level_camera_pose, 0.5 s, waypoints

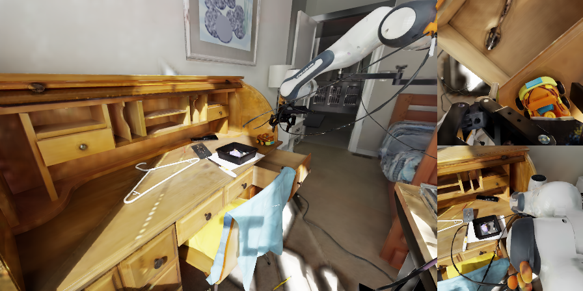R 360 299 1025, -6 99 16, -99 -4 -13, 82. Camera 404, -1 35 94, 100 2 0
R590575506494599516401496487082

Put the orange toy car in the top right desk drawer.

R580572521481591536419505442084
